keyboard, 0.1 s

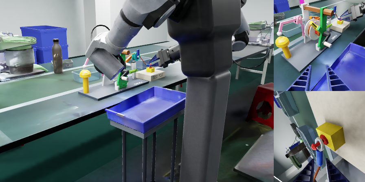R 89 377 1608, -77 49 41, 21 80 -56, 23. L -103 268 1083, 1 27 96, 100 0 -1, 29. Camera 473, 0 33 94, 100 -1 0

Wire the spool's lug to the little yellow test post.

R> d1 r1 x1
